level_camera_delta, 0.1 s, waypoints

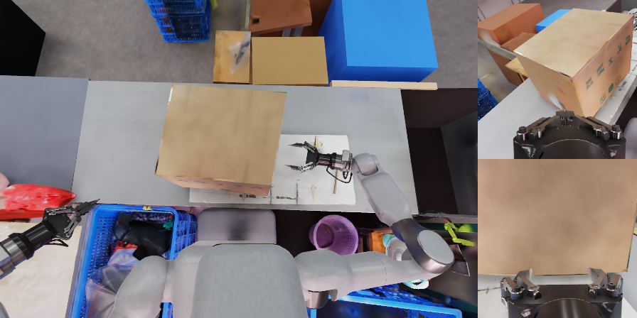R 198 1015 264, -94 28 21, 22 -1 98, 86. L -400 698 51, 53 60 60, 61 22 -76, 0. Camera 1081, -1 97 24, 100 1 0

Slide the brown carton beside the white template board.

R499494497500500501501 L399555457497487492500
